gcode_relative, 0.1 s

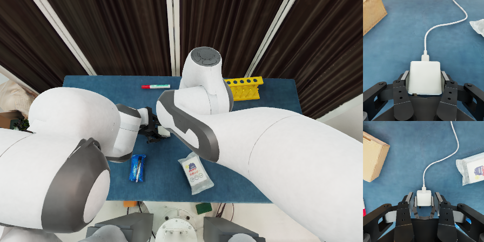R 477 -12 185, -2 12 -99, -99 -16 0, 35. L 458 87 27, 11 -63 -77, -98 -18 0, 48. Camera 178 -14 879, 36 2 -93, 6 -100 0

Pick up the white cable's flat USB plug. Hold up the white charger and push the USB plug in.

T1 G91 G1 X0.3 Y-1.9 Z1.9 A0.0 B0.0 C0.0 S35.4
T2 G91 G1 X0.0 Y0.2 Z-0.7 A0.0 B0.0 C0.0 S8.3
